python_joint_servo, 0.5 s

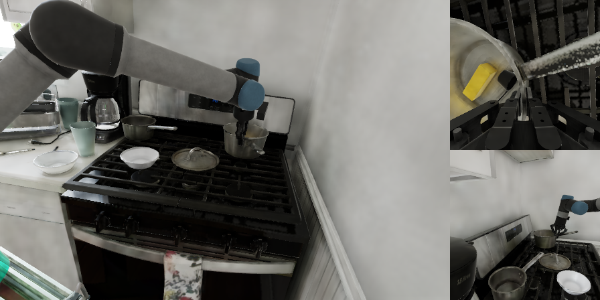R joints -234 -44 59 -114 -81 46, 625 -561 150, 22 -4 -97, -96 15 -23, 5. Camera -242 -554 498, 91 5 -42, 11 -99 11
arm.servo_j([-4.081, -0.775, 1.032, -1.996, -1.410, 0.804])
arm.gripper.move(0.005)

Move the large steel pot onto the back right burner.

arm.servo_j([-4.074, -0.761, 1.046, -2.013, -1.427, 0.808])
arm.gripper.move(0.000)
